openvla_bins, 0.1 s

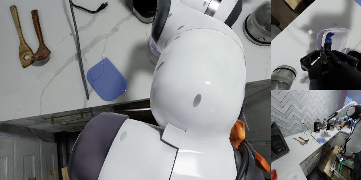R 192 -187 755, -7 25 97, -89 -46 5, 5. Camera 763, 0 -27 -96

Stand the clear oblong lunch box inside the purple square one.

128 128 128 128 128 129 0
